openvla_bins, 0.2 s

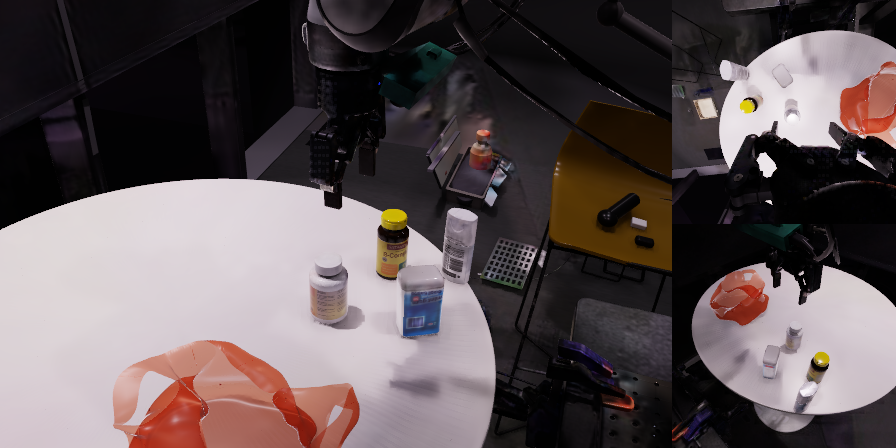R 19 -42 770, 3 84 54, -47 49 -73, 88. Camera 595, 0 -85 -53

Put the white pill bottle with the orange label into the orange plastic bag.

122 140 142 128 126 129 255
